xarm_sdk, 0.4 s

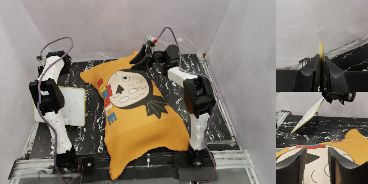R 410 -16 303, -10 99 8, 100 10 0, 36. L 384 503 197, -13 95 -27, 68 -11 -72, 6. Camera -166 -36 882, 57 0 -82, -4 -100 -3
right.set_servo_cartesian([409.7, -16.0, 303.1, 0.7, -85.2, -85.0])
right.set_gripper_position(339)
left.set_servo_cartesian([383.9, 503.5, 197.5, -110.5, -39.6, 21.4])
left.set_gripper_position(57)

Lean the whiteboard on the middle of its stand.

right.set_servo_cartesian([409.7, -16.0, 303.1, -0.1, -85.2, -84.1])
right.set_gripper_position(344)
left.set_servo_cartesian([395.4, 499.4, 187.2, -110.3, -41.9, 20.7])
left.set_gripper_position(0)
